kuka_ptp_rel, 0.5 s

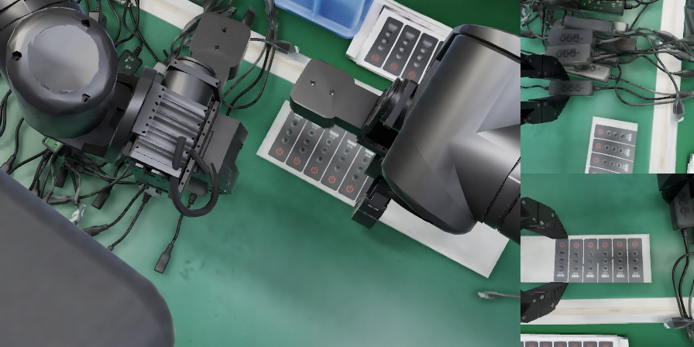R joints -90 -38 107 -120 -50 70 29, 367 -121 5, 0 0 -100, 100 10 0, 71. L joints -90 34 -120 -141 162 -36 75, 246 56 23, -2 6 -100, 23 -97 -7, 26. Camera 138 -98 750, 20 13 -97, 57 -82 1

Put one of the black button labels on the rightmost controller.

R: PTP_REL {A1 -3.19, A2 -0.86, A3 -1.44, A4 -2.22, A5 -1.87, A6 1.79, A7 1.88}
R: GRIP(61.3)
L: PTP_REL {A1 -0.73, A2 -1.28, A3 2.47, A4 -2.69, A5 1.52, A6 -3.05, A7 2.30}
L: GRIP(15.1)
